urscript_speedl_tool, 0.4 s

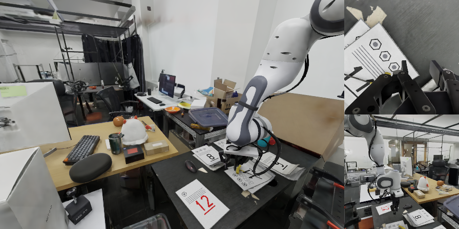R 309 525 584, 1 100 0, -97 1 25, 40. Camera 615, 0 36 93, 100 0 0

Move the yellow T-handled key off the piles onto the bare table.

speedl(in_tool([-0.075, -0.059, 0.000, 0.01, -0.01, 0.26]), a=5)
rq_move(138)
